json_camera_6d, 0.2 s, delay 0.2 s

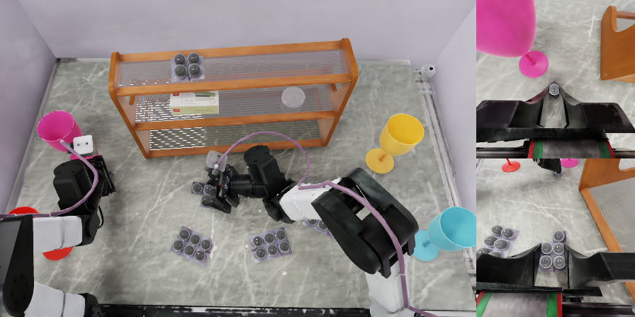R -77 86 883, -92 4 38, 15 -87 46, 50. L -352 36 906, -17 -54 82, 98 -18 8, 23. Camera 852, -1 -44 -90
{"right": {"position": [-0.077, 0.086, 0.883], "rotation": [-0.355, -0.483, -0.800, 0.154, -0.875, 0.459], "gripper": 0.050}, "left": {"position": [-0.352, 0.036, 0.906], "rotation": [-0.108, -0.819, -0.564, 0.980, -0.184, 0.080], "gripper": 0.023}}

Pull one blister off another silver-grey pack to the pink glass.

{"right": {"position": [-0.077, 0.086, 0.883], "rotation": [-0.355, -0.483, -0.800, 0.154, -0.875, 0.460], "gripper": 0.044}, "left": {"position": [-0.360, 0.035, 0.903], "rotation": [-0.121, -0.804, -0.583, 0.969, -0.223, 0.106], "gripper": 0.018}}
